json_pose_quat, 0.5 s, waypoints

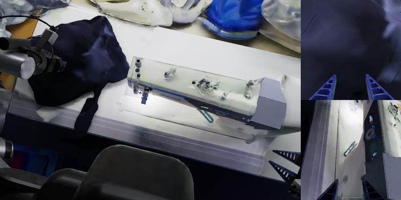R 255 -385 250, 35 74 -57, 85 1 53, 35. L 450 394 117, 49 -11 -86, -23 -97 -1, 43. Camera 121 -33 1070, 26 6 -96, 23 -97 1
{"right": {"position": [0.255, -0.385, 0.250], "rotation": [0.095, -0.541, -0.703, -0.451], "gripper": 0.035}, "left": {"position": [0.450, 0.394, 0.117], "rotation": [0.027, 0.959, -0.112, 0.259], "gripper": 0.043}}

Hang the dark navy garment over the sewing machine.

{"right": {"rotation": [0.096, -0.541, -0.703, -0.451]}, "left": {"position": [0.448, 0.394, 0.103], "rotation": [0.028, 0.960, -0.111, 0.256], "gripper": 0.028}}
